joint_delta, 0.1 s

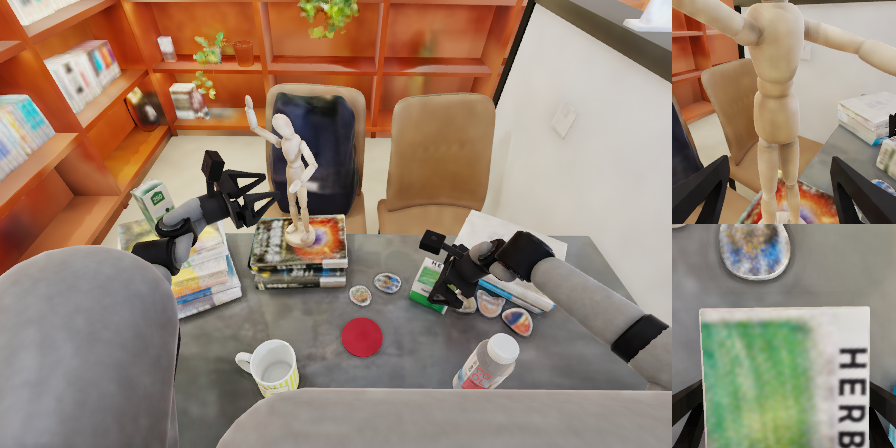R joints -4 44 -25 -112 -8 47 -49, 481 -171 51, 20 36 -91, 87 -50 -1, 89. L joints 4 22 13 -95 22 -1 -69, 586 200 239, 55 -84 0, -84 -55 0, 65. Torso joints 699. Base. Camera 65 60 674, 69 0 -72, 1 -100 1

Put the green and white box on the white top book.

R499486496516493493502500 L500500500500500500500501 B500500500
